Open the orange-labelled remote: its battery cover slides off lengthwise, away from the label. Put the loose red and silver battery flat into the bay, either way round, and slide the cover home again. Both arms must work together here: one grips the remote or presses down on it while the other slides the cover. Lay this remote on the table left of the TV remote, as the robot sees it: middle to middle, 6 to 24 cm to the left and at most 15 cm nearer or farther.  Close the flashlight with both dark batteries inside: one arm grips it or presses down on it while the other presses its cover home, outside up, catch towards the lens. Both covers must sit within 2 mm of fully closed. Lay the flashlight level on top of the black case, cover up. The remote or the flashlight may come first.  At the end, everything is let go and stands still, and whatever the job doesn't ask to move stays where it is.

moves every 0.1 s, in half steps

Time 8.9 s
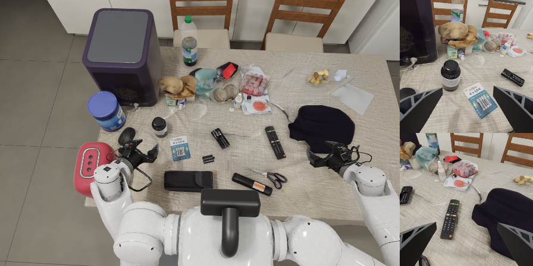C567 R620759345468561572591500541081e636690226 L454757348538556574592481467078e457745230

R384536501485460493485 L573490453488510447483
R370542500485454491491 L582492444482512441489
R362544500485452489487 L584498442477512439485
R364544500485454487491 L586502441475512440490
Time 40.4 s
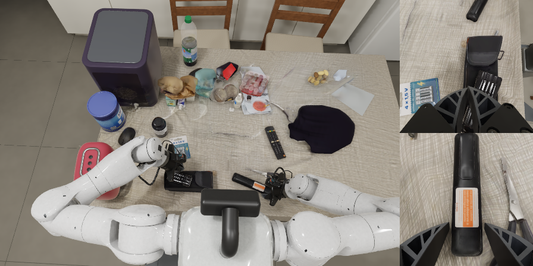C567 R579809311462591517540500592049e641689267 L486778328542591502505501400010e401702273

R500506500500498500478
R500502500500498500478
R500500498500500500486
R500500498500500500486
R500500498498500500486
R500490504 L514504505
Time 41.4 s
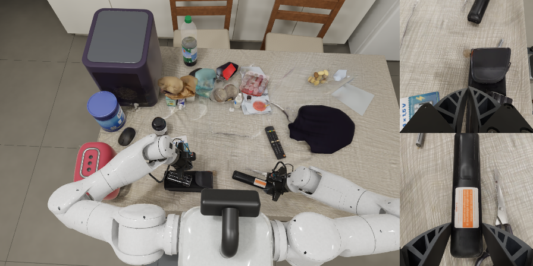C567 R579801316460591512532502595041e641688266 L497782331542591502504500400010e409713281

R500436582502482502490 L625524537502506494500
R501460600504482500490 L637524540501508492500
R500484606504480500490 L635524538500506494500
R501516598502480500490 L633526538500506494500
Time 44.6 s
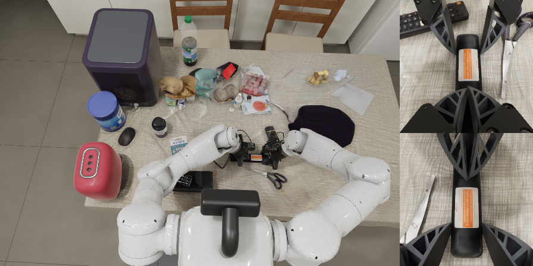C567 R579810348458591501504500600041e628695296 L561806350550587499495501400009e465735305

L478504500
L476504500
L470506500
L468506500
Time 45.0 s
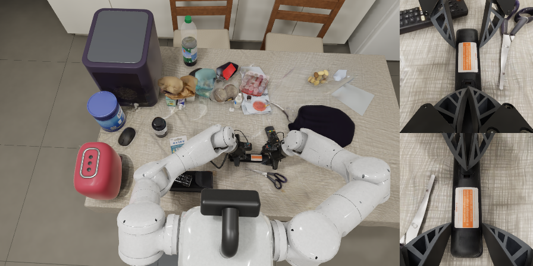C567 R579810348458591501504500600041e628695296 L557806350550587499495501400009e461735304

L466506501
L466506503
L478496502
L490486501
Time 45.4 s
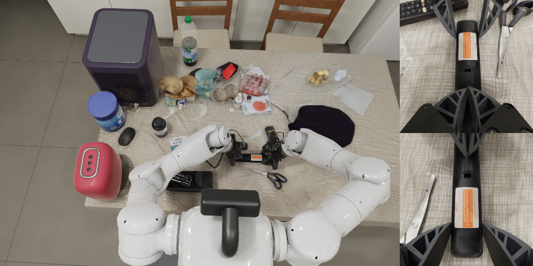C567 R579810348458591501504500600041e628695296 L552805350549587498496500400009e458735304

L512480499
L528478502
L540490499
L540504497e536508497
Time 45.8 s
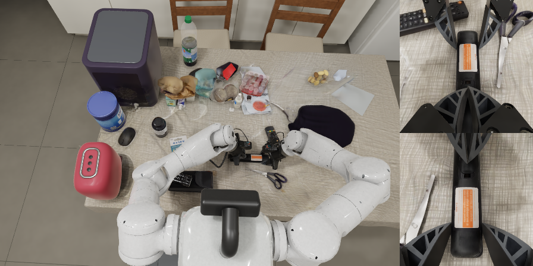C567 R579810349458591501504500600041e628695296 L557803351549587499496501400009e461735305

L526514498e527510492
L518518495
L504514498
L502508498
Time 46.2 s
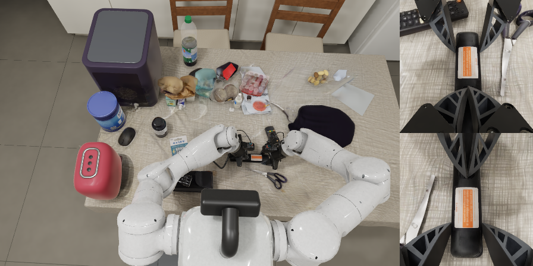C567 R579810349458591501504500600041e628695296 L560806350549587498496501400009e465736304

L488504501
L474502500
L464500501
L464500501
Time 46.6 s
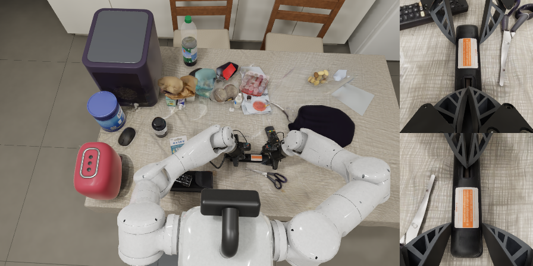C567 R579810349458591501504500600041e628695296 L555806350549587499496501400009e461736303

L464500501
L464500501
L470502500
L474500502
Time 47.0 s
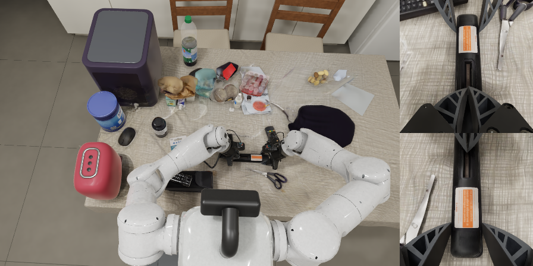C567 R579810349458591501504500600041e628695296 L549806351549587499496501400009e456736302

L486492499
L496484500
L497480488500502500500
L491480481502504502500
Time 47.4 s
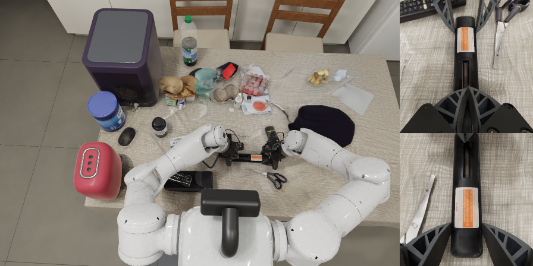C567 R579810349458591501504500600041e628695296 L548803349549587499495501400009e453736302

L475480456503510510510
L465480432503516514510
L456480415503524518513
L447484404506526524509
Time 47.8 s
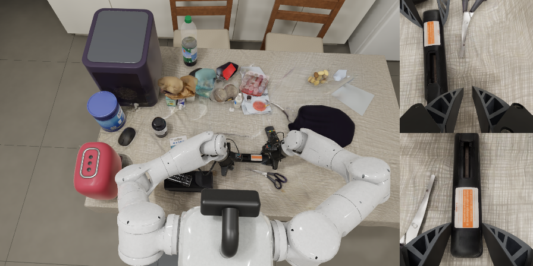C567 R579810349458591501504500600041e628695296 L540800334538592495482502402024e446733301

L446492400508528523505e461488493
L446500396506528524500e467492490
L453510403503524520500
L460512417503522518500
